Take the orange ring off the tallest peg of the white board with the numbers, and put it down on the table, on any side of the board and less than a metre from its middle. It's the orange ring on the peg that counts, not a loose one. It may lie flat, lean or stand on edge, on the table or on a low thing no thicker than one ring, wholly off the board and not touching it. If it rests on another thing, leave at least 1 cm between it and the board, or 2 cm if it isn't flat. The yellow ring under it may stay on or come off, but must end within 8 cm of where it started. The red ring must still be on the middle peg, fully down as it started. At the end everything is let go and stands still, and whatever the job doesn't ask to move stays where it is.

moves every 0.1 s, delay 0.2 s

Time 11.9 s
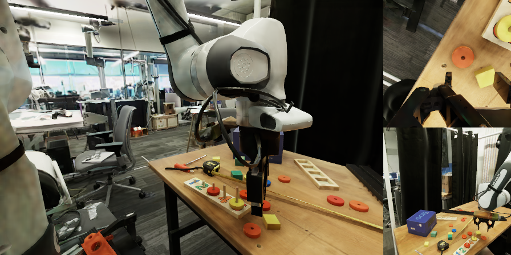C512 R534561338501600500544499590052e458415303

R490495496
R491495497
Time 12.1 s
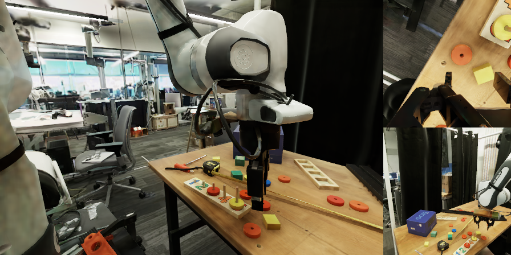C512 R534560338501600500544500590052e456415303

R494496498
R497496499
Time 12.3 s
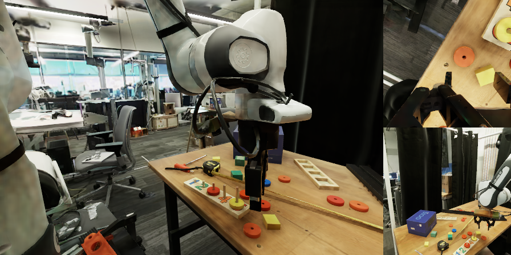C512 R532560337500600500544500590052e455415302

R499498500
hold
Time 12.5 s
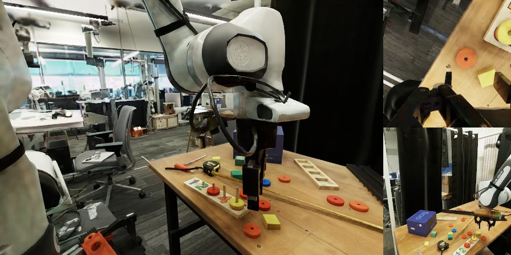C512 R531559337500600500544500590052e454414302

hold
hold
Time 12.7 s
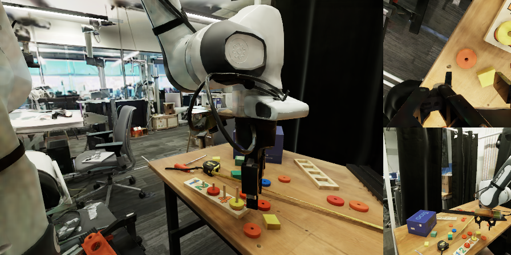C512 R531559337500600500544500590052e453414301

R501501500
R501501500
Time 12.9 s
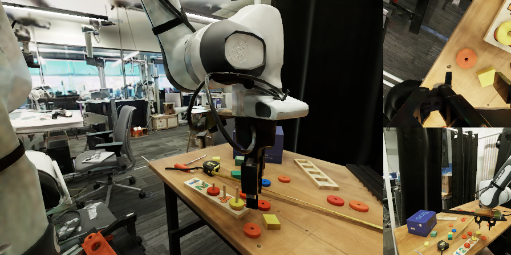C512 R531559337500600500544500590052e453414301

R501501500
R501501500
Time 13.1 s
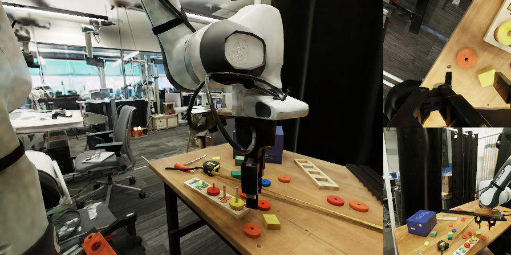C512 R531559337500600500544500590052e453414301

R501501500
R501501500
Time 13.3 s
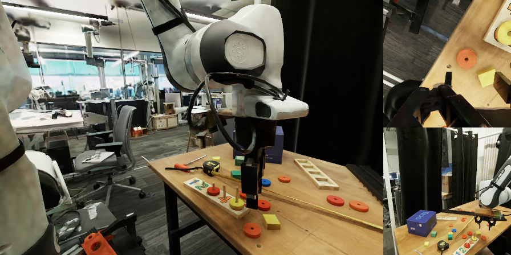C512 R531559337500600500544500590052e453414301

R501501500
R501501500
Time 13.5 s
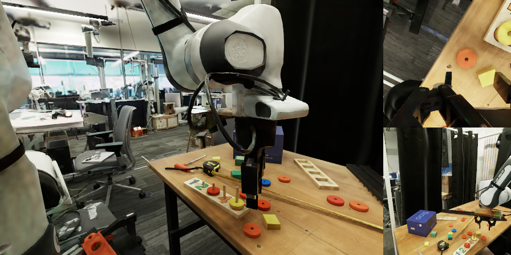C512 R531559337500600500544500590052e453414301

R501501500
R501501500
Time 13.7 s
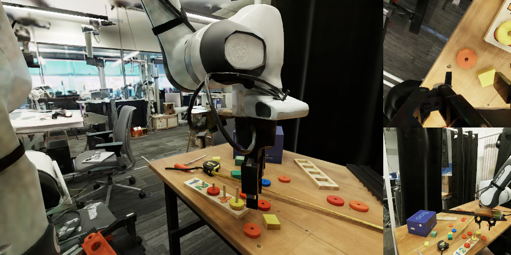C512 R531559337500600500544500590052e453414301

R501501500
R501501501
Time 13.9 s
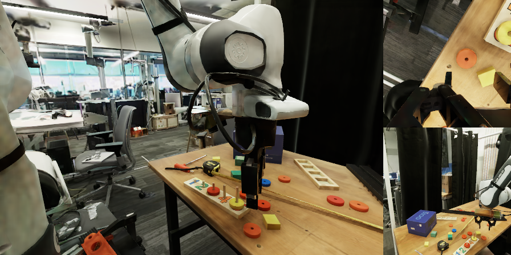C512 R531559337500600500544500590052e453414301

R501501501
hold
R502500501
R502500501
done
